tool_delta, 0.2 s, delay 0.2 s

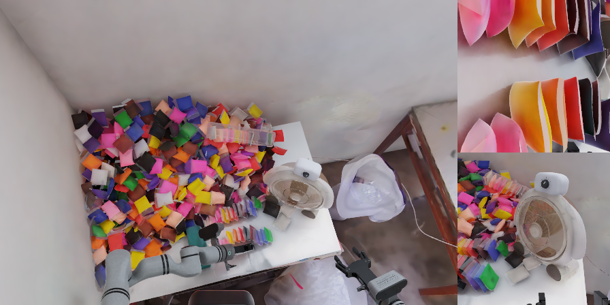R 398 1094 180, -32 56 76, 92 -1 39, 64. L 105 1284 242, 66 71 24, 70 -70 12, 0. Camera 1300, 1 89 45, 100 -1 0

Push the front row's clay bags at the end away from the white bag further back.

L469526521499500499500
